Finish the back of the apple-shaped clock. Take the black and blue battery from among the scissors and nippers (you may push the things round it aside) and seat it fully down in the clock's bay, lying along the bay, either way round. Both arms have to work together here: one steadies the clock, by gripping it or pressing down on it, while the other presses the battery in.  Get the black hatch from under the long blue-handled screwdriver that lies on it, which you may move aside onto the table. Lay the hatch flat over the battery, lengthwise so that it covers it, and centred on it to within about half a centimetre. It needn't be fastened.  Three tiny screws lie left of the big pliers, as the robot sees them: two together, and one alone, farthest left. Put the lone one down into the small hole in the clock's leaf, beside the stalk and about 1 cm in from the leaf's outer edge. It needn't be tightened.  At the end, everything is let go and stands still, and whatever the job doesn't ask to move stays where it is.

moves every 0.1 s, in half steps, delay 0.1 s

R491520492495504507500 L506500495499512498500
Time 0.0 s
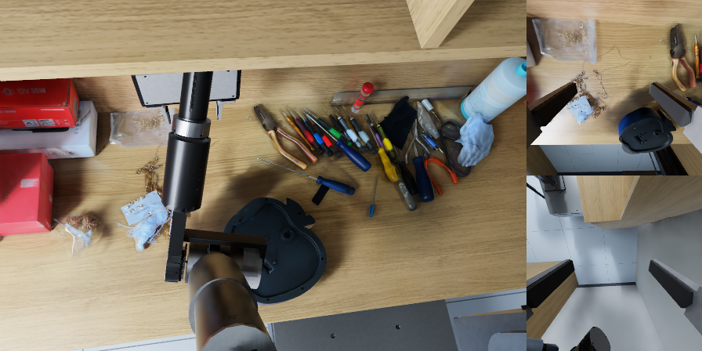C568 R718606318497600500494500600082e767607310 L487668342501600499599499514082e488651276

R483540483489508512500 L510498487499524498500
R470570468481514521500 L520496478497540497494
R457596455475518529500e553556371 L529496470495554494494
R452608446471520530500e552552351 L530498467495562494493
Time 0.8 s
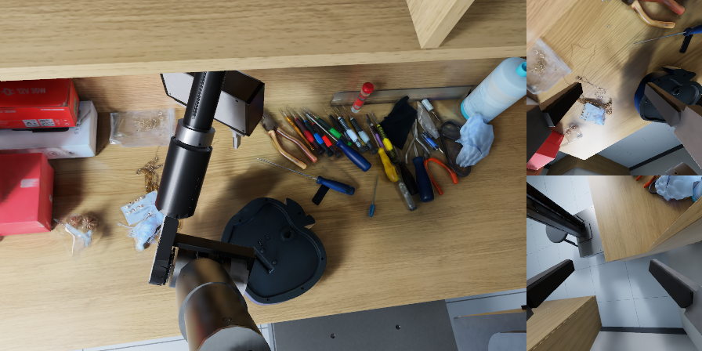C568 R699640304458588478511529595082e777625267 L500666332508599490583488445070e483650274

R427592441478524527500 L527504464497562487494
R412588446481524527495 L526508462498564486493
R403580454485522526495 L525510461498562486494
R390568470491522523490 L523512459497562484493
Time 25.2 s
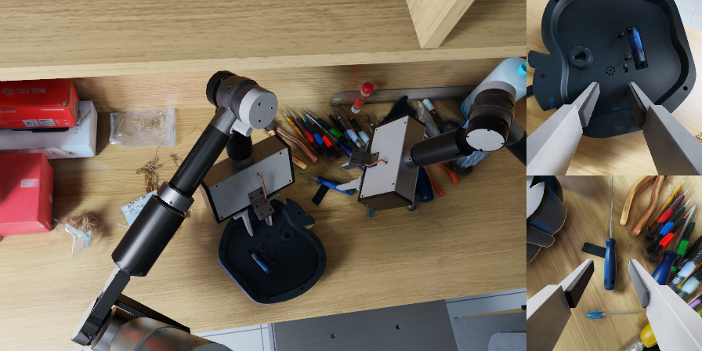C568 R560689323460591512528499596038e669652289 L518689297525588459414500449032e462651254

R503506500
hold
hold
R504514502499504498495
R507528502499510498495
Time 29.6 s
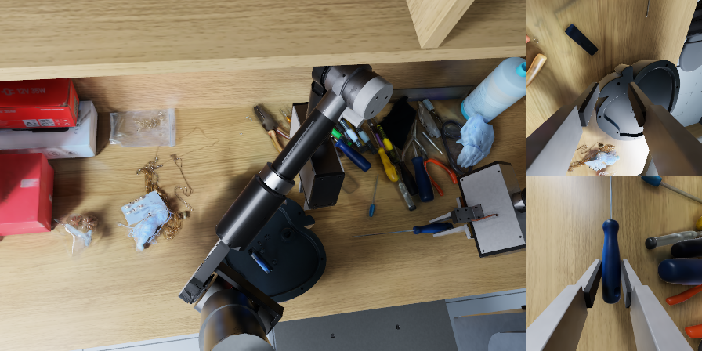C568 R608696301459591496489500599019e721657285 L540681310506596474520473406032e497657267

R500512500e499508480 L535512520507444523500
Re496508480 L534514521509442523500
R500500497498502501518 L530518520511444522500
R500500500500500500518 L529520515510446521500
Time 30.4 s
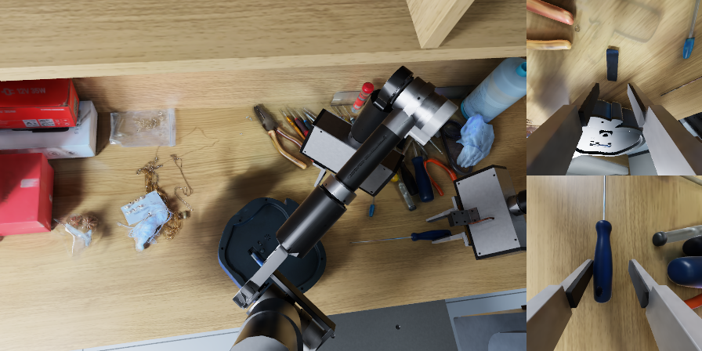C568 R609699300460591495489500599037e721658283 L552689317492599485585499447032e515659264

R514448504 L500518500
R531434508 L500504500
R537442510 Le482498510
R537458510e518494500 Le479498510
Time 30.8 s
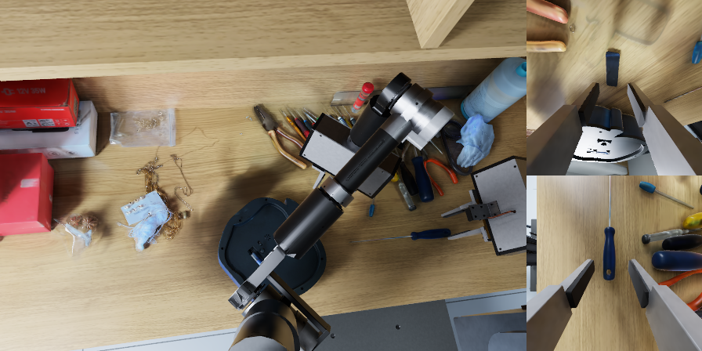C568 R613688300460591495488500599037e721657286 L552692317491598485585500447032e513659264

R529472510e513498497
R518480506
R510490502
R503498500
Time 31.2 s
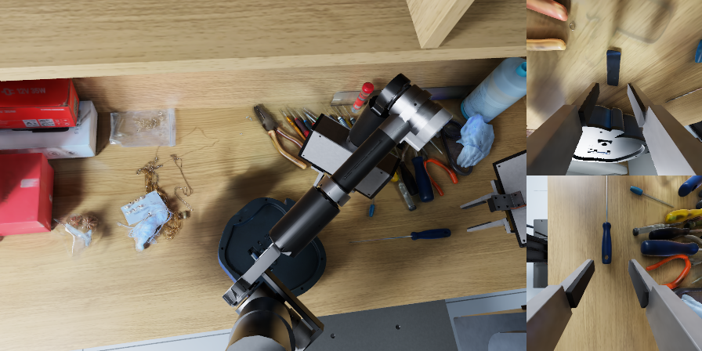C568 R618682302459591496489500599037e724656286 L551692317490598485585500447032e511659265

hold
hold
L501512504500502500500
L502522509501506502500
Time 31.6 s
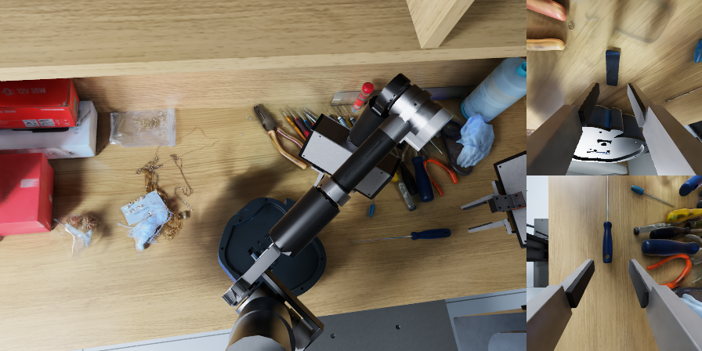C568 R618682302459591496489500599037e724656286 L552693318491598485585500447032e511659265

L501524507
L500522503500504500500
L498518501e480498504
L498514501e480498507
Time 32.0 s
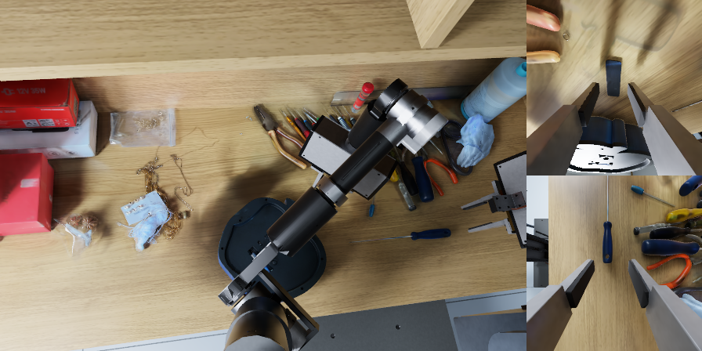C568 R618682302459591496489500599037e724656286 L552697319490598486583500444032e509659265

L497510500
L499506498
hold
hold
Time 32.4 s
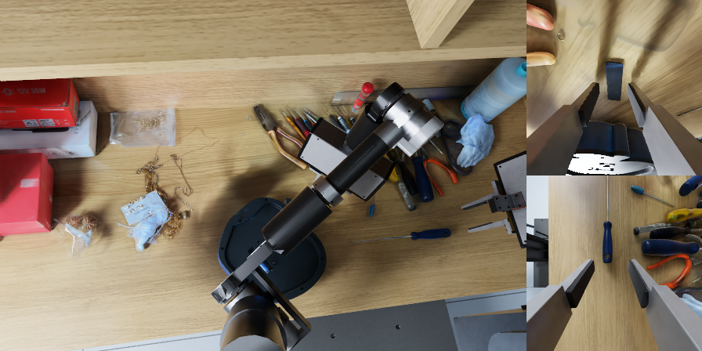C568 R618682302459591496489500599037e724656286 L552699319490599486583500444032e507658266

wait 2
L500502500
L500504500
L500504500
L500504500
L500506500
L500506500
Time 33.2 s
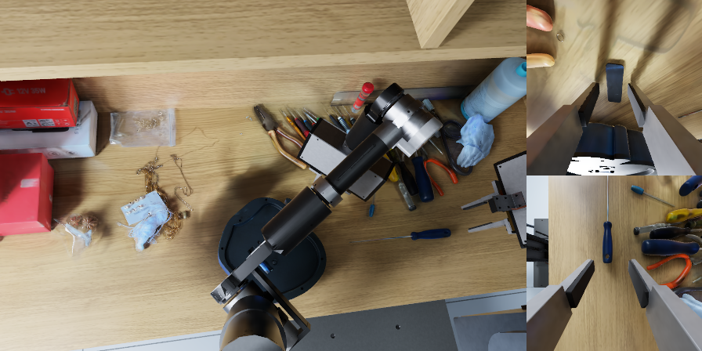C568 R618682302459591496489500599037e724656286 L552700319490599486583500444032e507658266

L500504500
L500504500e488498505
L500506500e488498505
L499506498
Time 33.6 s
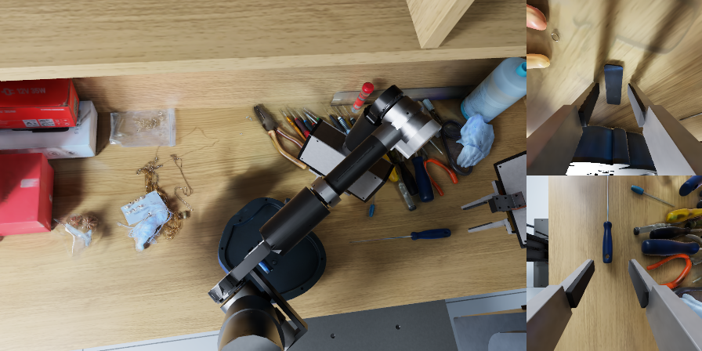C568 R618682302459591496489500599037e724656286 L552701319490599486583500444032e506658266

L500500500
hold
L500500500
L500498497
L500496497
hold
L500500500500500500477
L500500500500500500477
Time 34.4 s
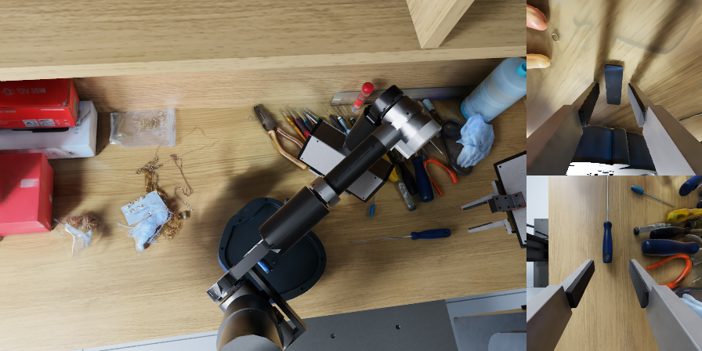C568 R618682302459591496489500599037e724656286 L552701319490599486583500444024e505658266

L500500500500500500492
L500500500500500500493
L500500500500500500493
hold
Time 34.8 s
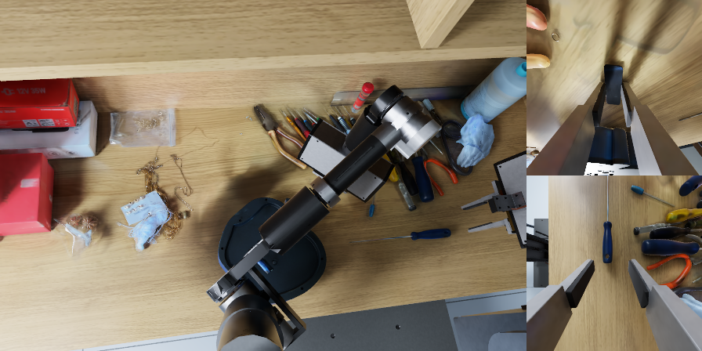C568 R618682302459591496489500599037e724656286 L552701319490599486583500444017e505658266

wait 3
L500482500
L500462500
L501458502
L501462502
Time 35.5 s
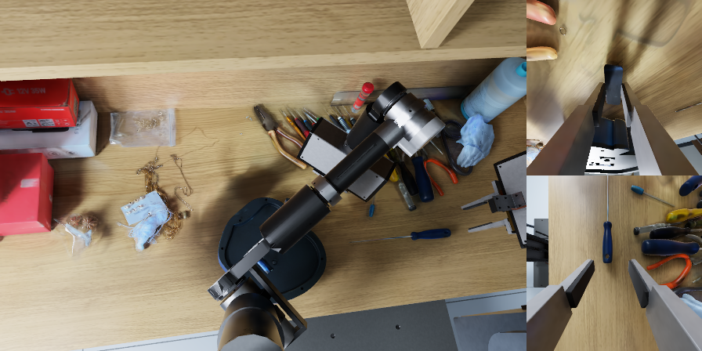C568 R618682302459591496489500599037e724656286 L551697318489598486583501444017e506658267

L501478502
L501494502
hold
hold
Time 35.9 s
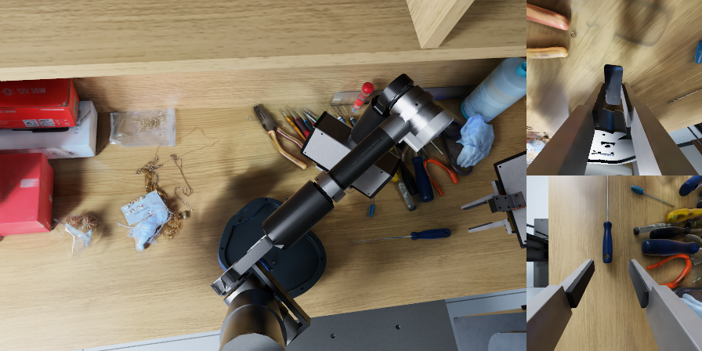C568 R618682302459591496489500599037e724656286 L552693319490599486583501444017e507657268

L498490494501488502490
L496480485504478502490
L490466469505460503490
L484456456507446505490
L479460450505442506490
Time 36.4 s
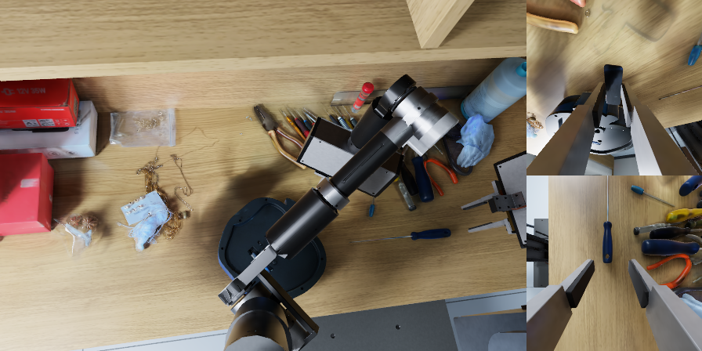C568 R618682302459591496489500599037e724656286 L549687314490599487594505465017e510659264

L470464446501438507490e522512461
L461474441496436508490e517512462
L452482441492438509490
L447492437489440512490
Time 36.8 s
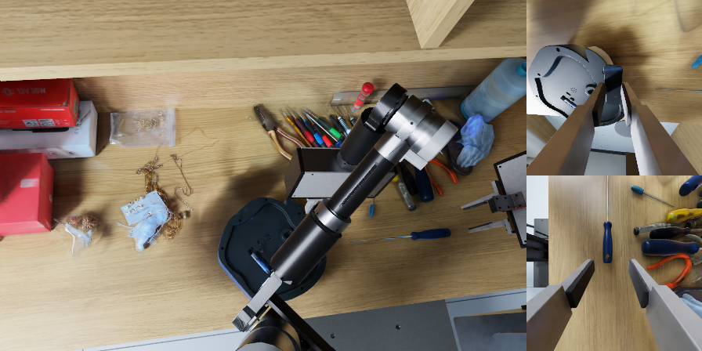C568 R618682302459591496489500599037e724656286 L541679303490598482599512512017e517662255

L440502435485440513490
L440512433480442514490
L440516433479446515490
L443520448483460514490
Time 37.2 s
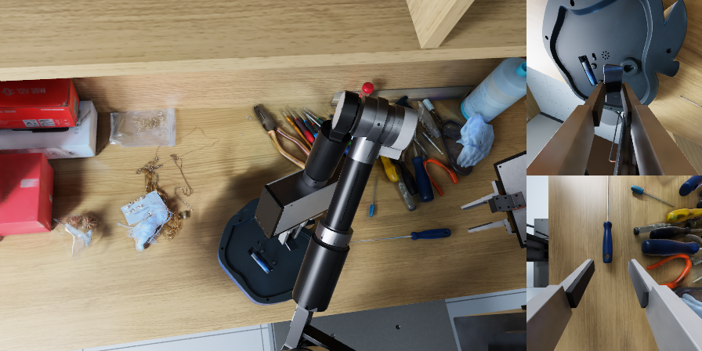C568 R618682302459591496489500599037e724656286 L528680290491594467582526551017e531662243

L457524458485468510490
L476524478492484506490
L492524494e481506487
L499514498e479506494
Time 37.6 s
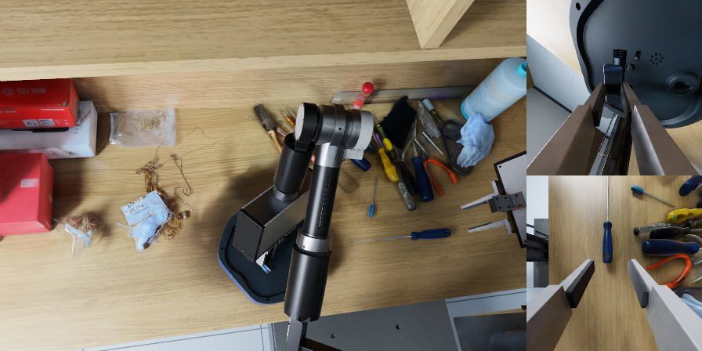C568 R618682302459591496489500599037e724656286 L521685283492590458569536563017e531662239

L499508498
hold
hold
hold
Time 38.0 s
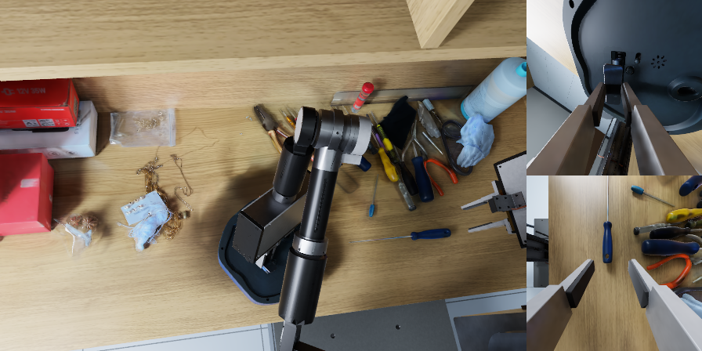C568 R618682302459591496489500599037e724656286 L520686282492590457569536563017e528663237

hold
L497504500
L494508500
L496506501
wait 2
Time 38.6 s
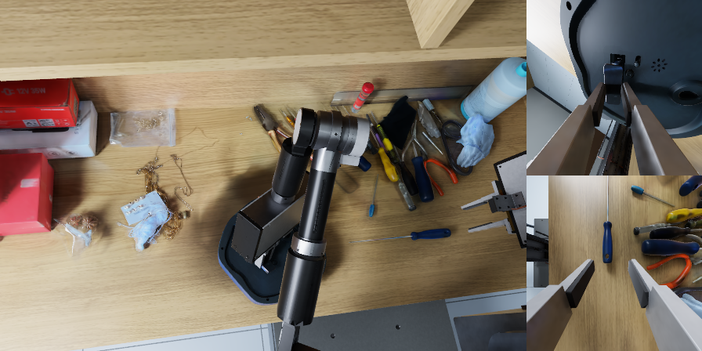C568 R618682302459591496489500599037e724656286 L520687283492590458569536563017e528663237

hold
L500500500500502500514
L500500500500502500509
hold
